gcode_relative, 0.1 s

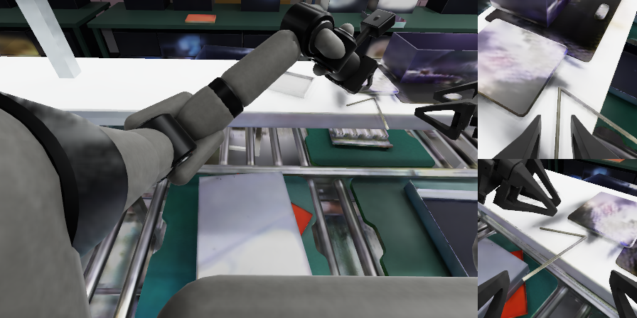R 464 -314 418, 72 61 -32, 65 -76 0, 89. L 561 -216 411, 38 -74 -56, -89 -46 1, 26. Base. Camera 64 62 666, 70 0 -71, 1 -100 1

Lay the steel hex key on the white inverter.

T2 G91 G1 X2.9 Y-2.8 Z-3.0 A-0.2 B-0.3 C-0.5 S26.4
